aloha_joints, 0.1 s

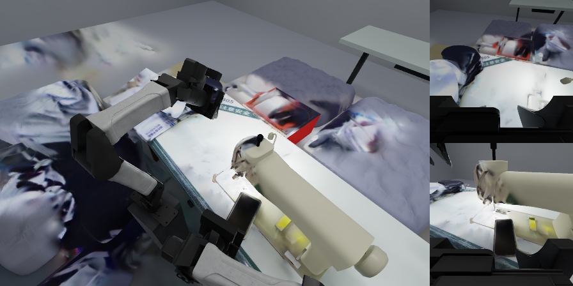R joints 99 136 113 -76 67 100, 73 86 269, 92 8 -38, 9 -100 1, 74. L joints -1 72 71 -41 -1 0, 338 366 417, 75 0 -66, 0 -100 -1, 74. Camera -118 -3 922, 53 38 -76, 60 -80 1
[-0.016, 1.253, 1.244, -0.710, -0.014, 0.005, 1.00, 1.720, 2.375, 1.968, -1.331, 1.177, 1.742, 1.00]

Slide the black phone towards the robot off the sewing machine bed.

[-0.016, 1.253, 1.244, -0.710, -0.014, 0.005, 1.00, 1.700, 2.329, 1.854, -1.186, 1.207, 1.673, 0.92]
